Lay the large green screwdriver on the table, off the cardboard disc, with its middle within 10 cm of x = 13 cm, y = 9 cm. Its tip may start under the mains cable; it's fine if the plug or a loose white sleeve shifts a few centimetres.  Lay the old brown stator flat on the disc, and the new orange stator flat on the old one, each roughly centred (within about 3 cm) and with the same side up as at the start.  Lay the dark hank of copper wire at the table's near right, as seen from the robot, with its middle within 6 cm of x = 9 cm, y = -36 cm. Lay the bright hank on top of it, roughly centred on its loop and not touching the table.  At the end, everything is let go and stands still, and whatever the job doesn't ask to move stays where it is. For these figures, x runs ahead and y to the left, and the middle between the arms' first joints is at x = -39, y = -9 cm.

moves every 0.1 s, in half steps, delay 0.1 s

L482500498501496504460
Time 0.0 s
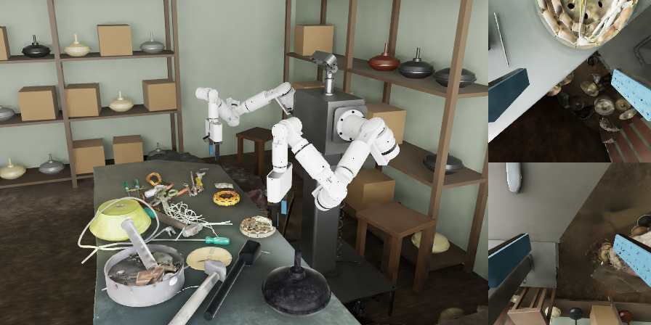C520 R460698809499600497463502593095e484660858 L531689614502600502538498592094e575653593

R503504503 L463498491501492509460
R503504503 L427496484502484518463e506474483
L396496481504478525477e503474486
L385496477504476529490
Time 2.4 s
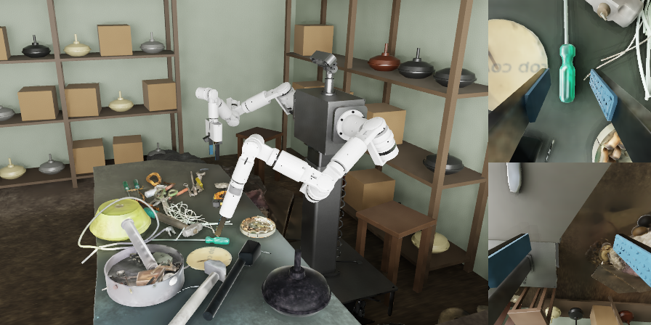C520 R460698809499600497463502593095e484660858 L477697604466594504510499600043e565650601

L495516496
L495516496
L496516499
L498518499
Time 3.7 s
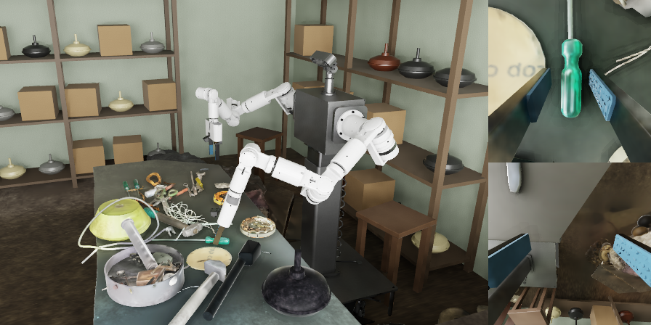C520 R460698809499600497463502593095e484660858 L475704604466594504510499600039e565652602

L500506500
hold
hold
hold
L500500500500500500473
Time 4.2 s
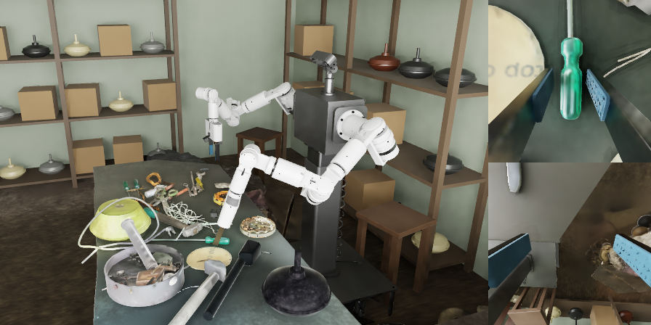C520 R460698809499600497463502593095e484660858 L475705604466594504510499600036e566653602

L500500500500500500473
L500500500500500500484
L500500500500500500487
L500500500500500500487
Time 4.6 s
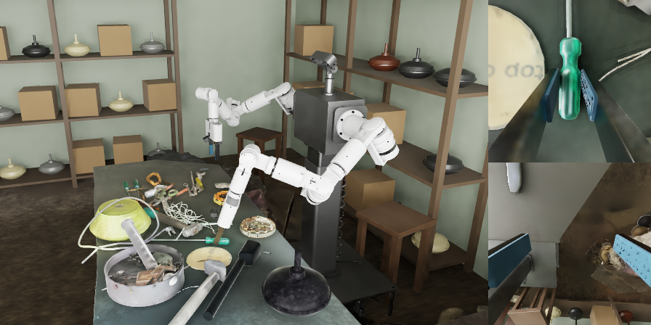C520 R460698809499600497463502593095e484660858 L475705604466594504510499600023e566653602

L500500500500500500487
L509496499
L520490499501500498490
L543484494500500494490
L560478492499500491490
L570478489498500489490
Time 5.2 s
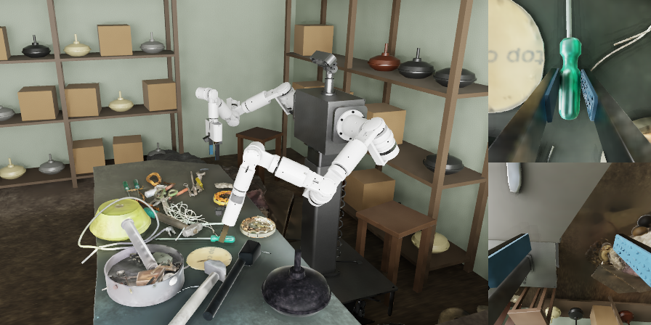C520 R460698809499600497463502593095e484660858 L484702603470595503511500599023e569653599

L574478491498500489490
L574478491500500489490
L574478491500500489490
L567472492500500500490
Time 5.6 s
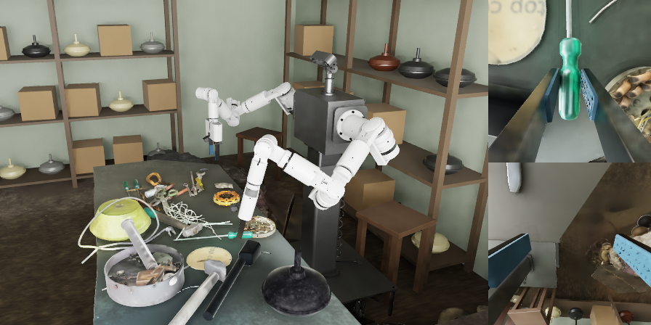C520 R460698809499600497463502593095e484660858 L500697601478598503511500599023e575653593

L559466496500502511490
L533466525503506516490
L509468552504510518490
L489476583502516511490
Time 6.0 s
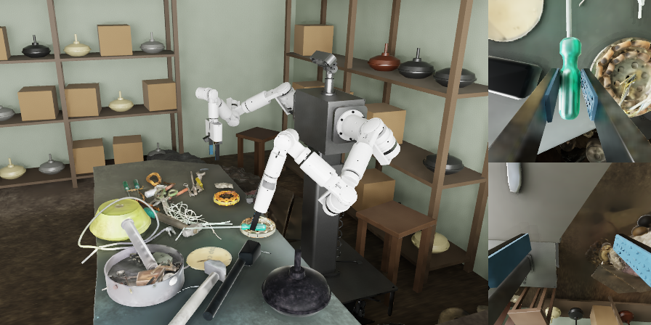C520 R460698809499600497463502593095e484660858 L507689606468594505515499599023e580656591

L477486604499518502490
L471492613500520500490
L471496615499520502490
L473504614499518502490
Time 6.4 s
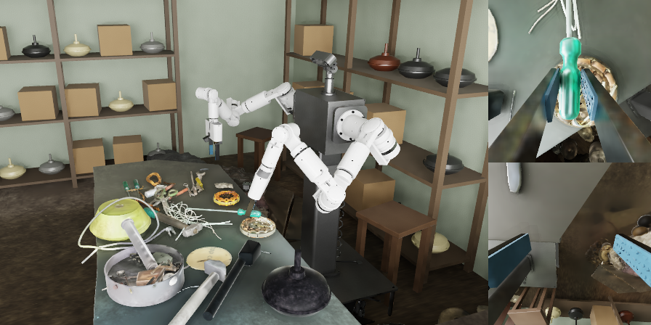C520 R460698809499600497463502593095e484660858 L502688630468594510529499596023e572658599

L475512614500520500490
L481524604500518500490
L485532593500514500490
L496548563500508500490
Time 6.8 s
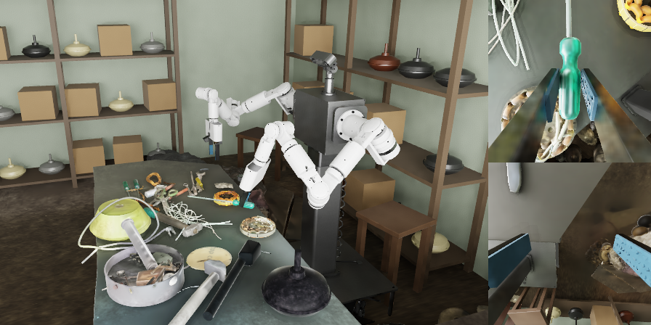C520 R460698809499600497463502593095e484660858 L498692652469594514541500591023e564661609

L503560537
L504556518
L503544510
L503526503
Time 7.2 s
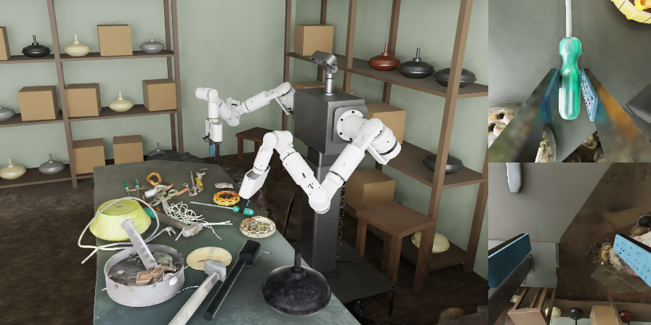C520 R460698809499600497463502593095e484660858 L498703658469594515541500591023e565667613

L500514500
L500506500
hold
hold
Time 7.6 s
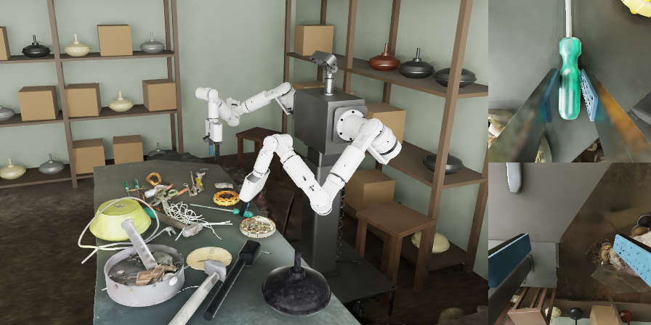C520 R460698809499600497463502593095e484660858 L498705658469594515541500591023e566669613

hold
L500500500500500500524
L501500498500500500524
L500500500500500500515
hold
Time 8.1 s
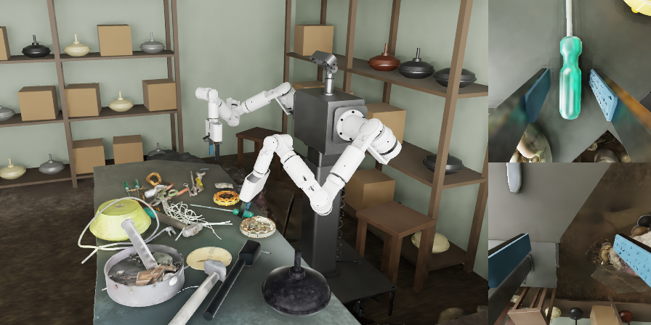C520 R460698809499600497463502593095e484660858 L498705658469594515541500591046e566668613

hold
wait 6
L500488500
L500474500
L497452486499502497500
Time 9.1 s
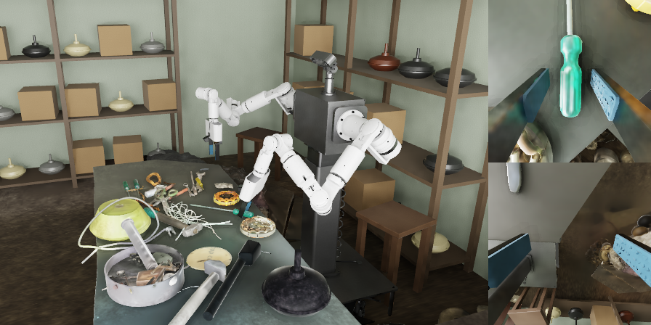C520 R460698809499600497463502593095e484660858 L498703658469594514542500591046e564665612

L494434476495502496500
L485436443486506493500
L478444415478510490500
L474464397473510486500
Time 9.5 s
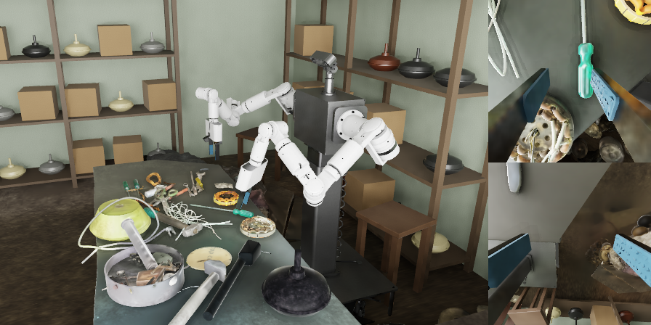C520 R460698809499600497463502593095e484660858 L495690646475597506546506588046e559653611

L472482385468512482500
L473502392470510483500
L476516402475508487500
L484518434486504493500e494500511
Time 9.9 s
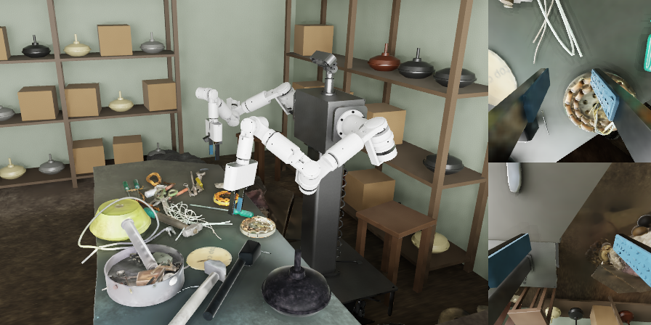C520 R460698809499600497463502593095e484660858 L490691623488598487556518581046e556641610

L492516465494500498500e498516510
L497510486
hold
hold
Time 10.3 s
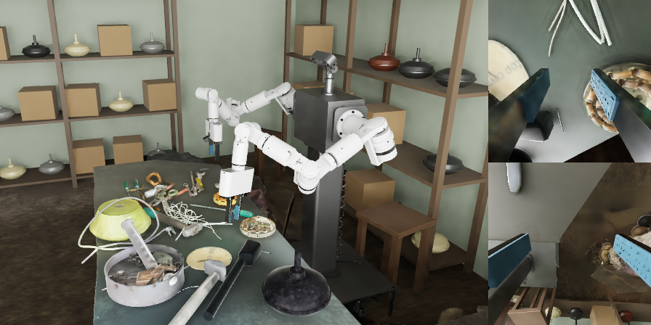C520 R460698809499600497463502593095e484660858 L489692618488598484556520580046e555642611

hold
L498508499
L495514496
L496516494
L496516494
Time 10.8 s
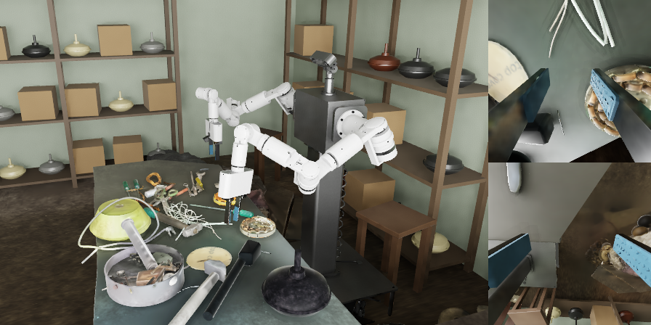C520 R460698809499600497463502593095e484660858 L488694618488598484556520580046e555643611

L494516493e498518510
L494516493e498520512
L498518495
L498516495
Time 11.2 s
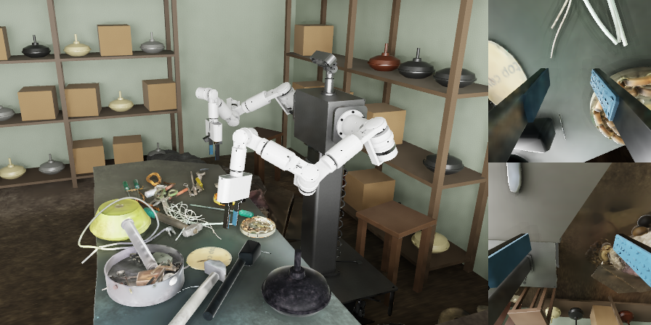C520 R460698809499600497463502593095e484660858 L487698616488598484556520580046e555645612

L498516495
L498518495
L499518496
L501516498
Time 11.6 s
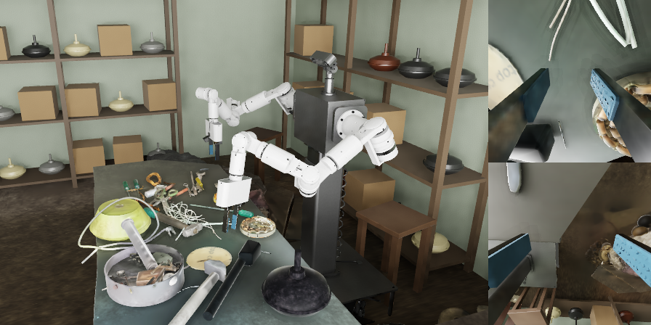C520 R460698809499600497463502593095e484660858 L486702615488598484556520581046e556647612

L500508500e501516509
Le499512508
hold
hold
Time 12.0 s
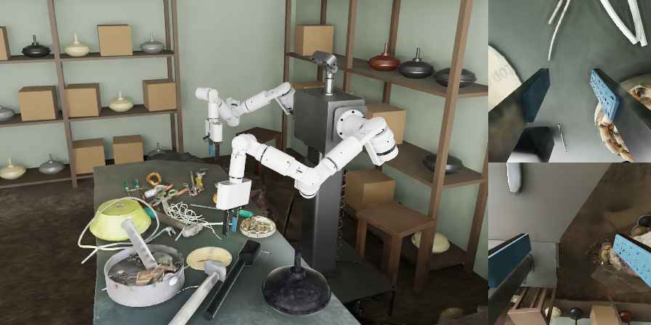C520 R460698809499600497463502593095e484660858 L486703615488598484556520580046e556649613

hold
L508500503
L515500506
L524502511500502500500
L532502512
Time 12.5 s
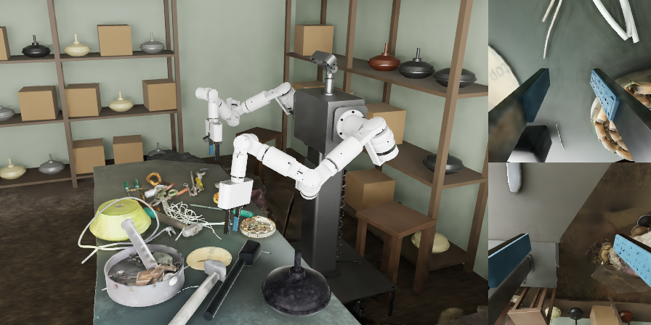C520 R460698809499600497463502593095e484660858 L489703616488598484557520580046e557651612

L534500512
L534500512
L534502512
L536502513
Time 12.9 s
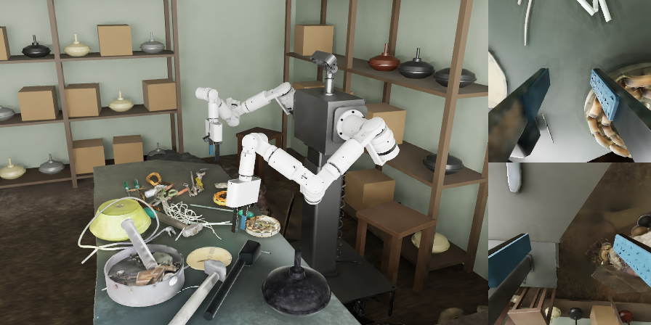C520 R460698809499600497463502593095e484660858 L496702619488598484557521580046e560655610

L528502510
L519502507
L509502503
hold
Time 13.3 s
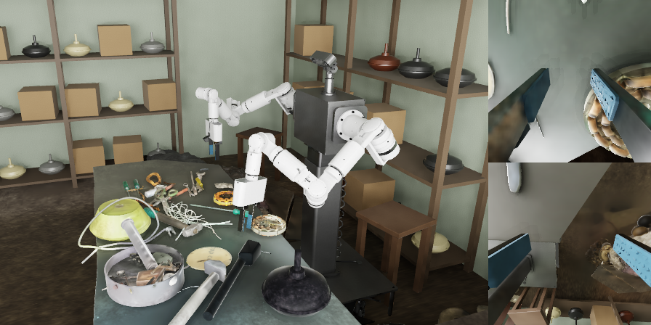C520 R460698809499600497463502593095e484660858 L500703621488598484557520580046e562658609

hold
hold
L496496499497500501500
L491492497495500502500
L489478496486498510500
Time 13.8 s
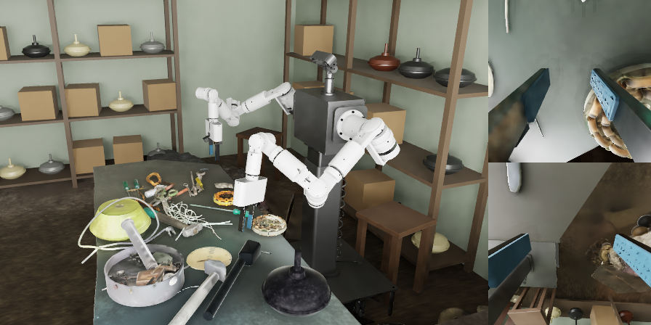C520 R460698809499600497463502593095e484660858 L500702620487598482557522580046e562658610

L488466498477496515500
L491460501470496519500
L497458503466494522500
L499458504466496524500
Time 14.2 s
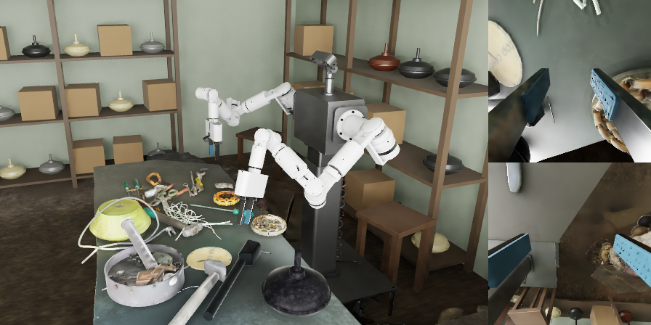C520 R460698809499600497463502593095e484660858 L498694620475589461548546575046e560658612

L499460502464496523500
L501464503465496521500
L502466505465496521500e491528543
L504466506465496521500e502570571
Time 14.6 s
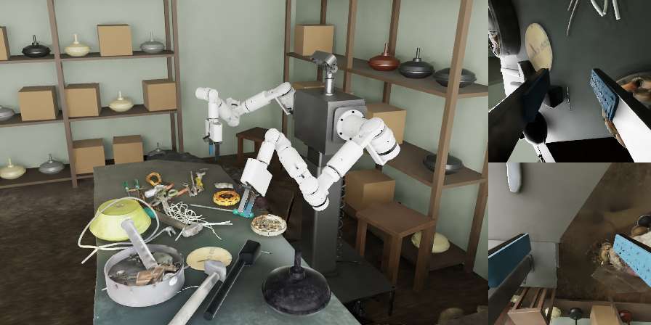C520 R460698809499600497463502593095e484660858 L499686620464569438536572560046e558663620

L505468508465496521500
L511474510465496521500
L513474511464498523500e547598581
L518476515466500524500
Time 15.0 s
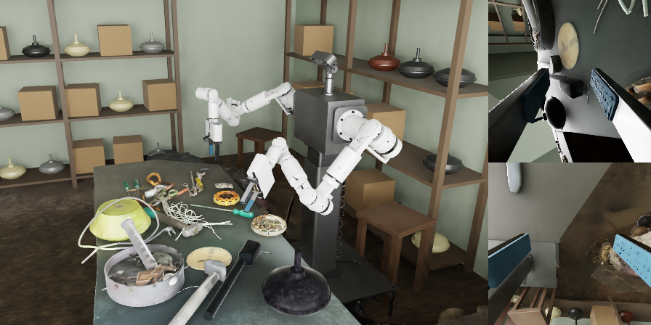C520 R460698809499600497463502593095e484660858 L500679622455542421522591536046e564679635

L522478516465500521500
L530480517465502521500
L537482522465504521500e595578543
L552490534465508521500e616576545
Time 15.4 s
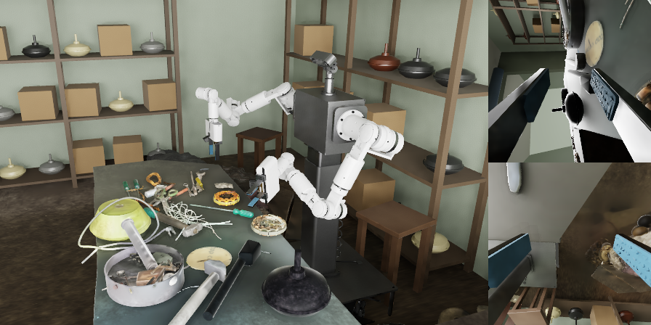C520 R460698809499600497463502593095e484660858 L506674626449511415506599510046e581696646

L563496544467510520500
L576512555473510516500
L585524565477512515500e647546541
L585548563488514509500e649532542
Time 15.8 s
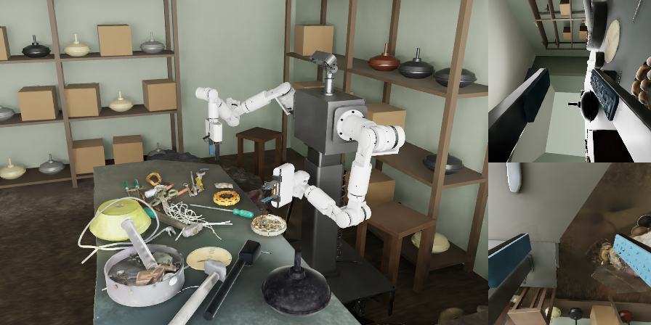C520 R460698809499600497463502593095e484660858 L522675638443486419491599489046e606708653

L582564560496514501500
L566580541503514492500
L549590522510514491500e600498500
L530584500513514488500e585494489
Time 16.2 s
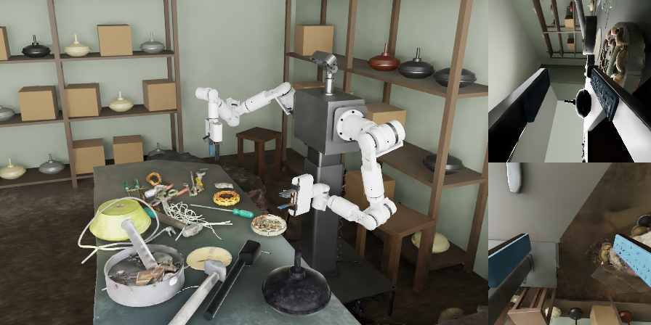C520 R460698809499600497463502593095e484660858 L536692647434489426492599492046e630711656

L515576482512512485500
L506552483508508490500
L502530488505506493500
L500514494e532494512
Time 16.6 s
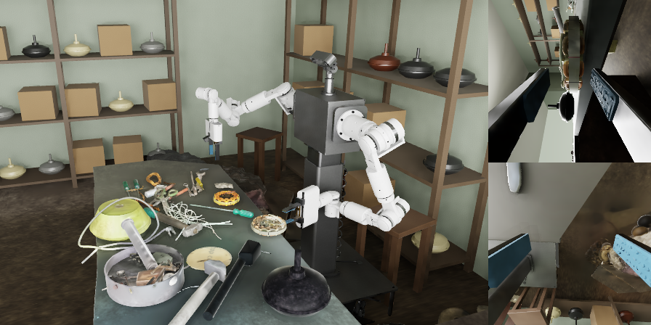C520 R460698809499600497463502593095e484660858 L538703644429499430500600499046e641710652

Le526496522
hold
hold
hold
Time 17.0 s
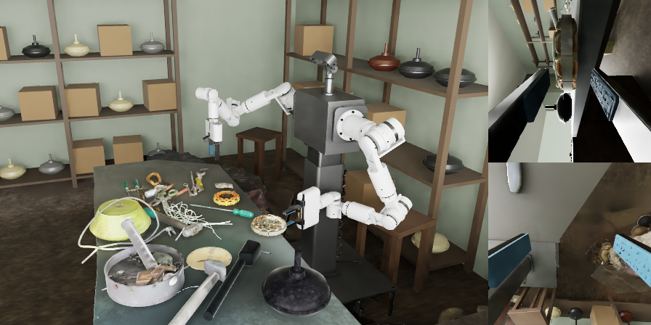C520 R460698809499600497463502593095e484660858 L538704643429500430501600499046e644709653

hold
hold
L492498493500500500508
L484498486502500501508
L475498474e506498513
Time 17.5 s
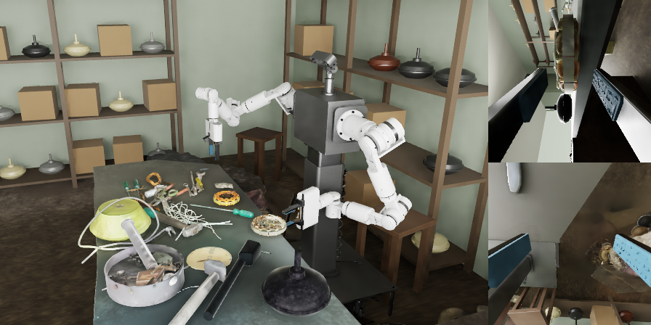C520 R460698809499600497463502593095e484660858 L537704642428500430501600500054e644709653

L467498467e505498515
L474500473
L480500480
L491500490
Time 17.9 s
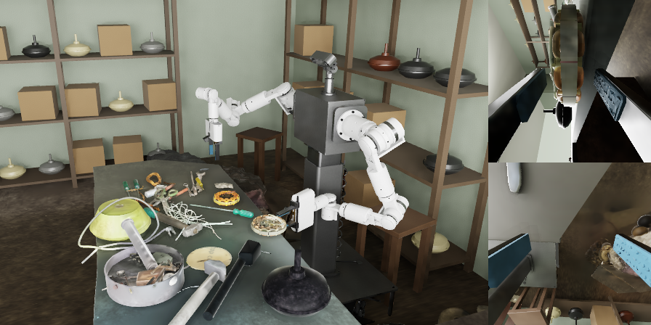C520 R460698809499600497463502593095e484660858 L531704636428501430500600500054e644709654

Le506498513
Le508498514
hold
hold
